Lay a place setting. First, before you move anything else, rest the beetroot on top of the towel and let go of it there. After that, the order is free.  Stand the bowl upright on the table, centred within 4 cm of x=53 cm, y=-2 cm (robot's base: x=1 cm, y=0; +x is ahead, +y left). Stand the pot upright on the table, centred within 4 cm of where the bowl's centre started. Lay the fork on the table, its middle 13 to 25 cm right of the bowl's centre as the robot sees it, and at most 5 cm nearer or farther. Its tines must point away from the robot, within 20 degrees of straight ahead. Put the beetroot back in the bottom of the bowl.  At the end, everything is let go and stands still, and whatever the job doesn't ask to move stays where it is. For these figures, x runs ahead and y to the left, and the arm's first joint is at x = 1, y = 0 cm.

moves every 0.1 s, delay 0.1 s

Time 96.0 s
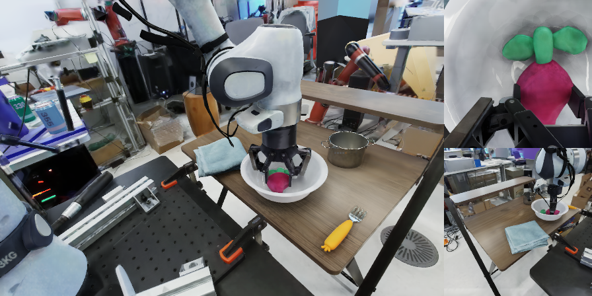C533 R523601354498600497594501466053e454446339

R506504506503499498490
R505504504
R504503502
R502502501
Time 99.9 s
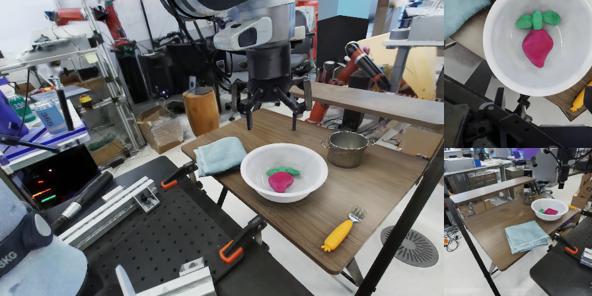C533 R518561351501600500595499468087e436423308

R497497498
R499498499
hold
hold
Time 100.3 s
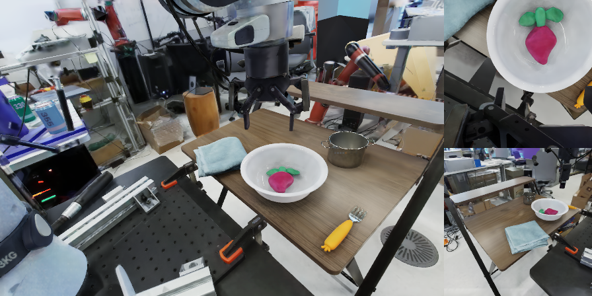C533 R517560350500600500594500467087e436422306

hold
hold
hold
hold
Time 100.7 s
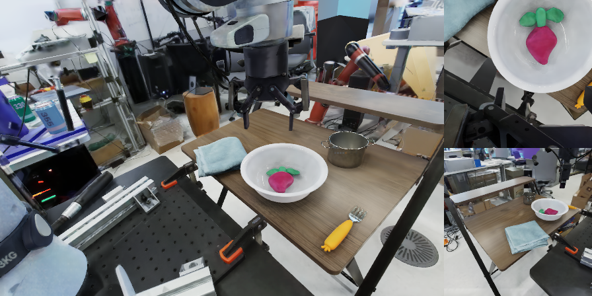C533 R517560350500600500594500467087e436422305

hold
hold
hold
hold
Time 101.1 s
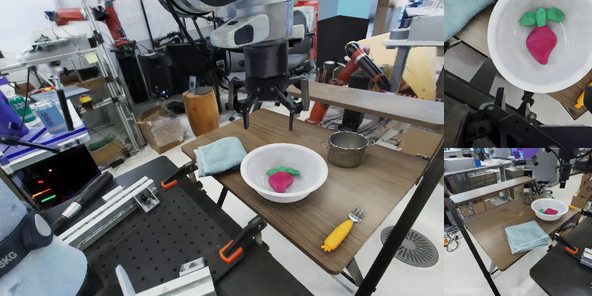C533 R517560350500600500594500467087e436422305

hold
hold
hold
hold
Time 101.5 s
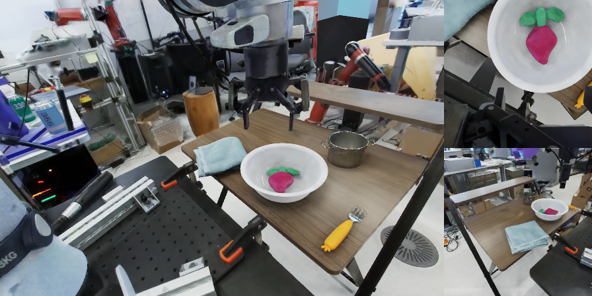C533 R517560350500600500594500467087e436422306

done
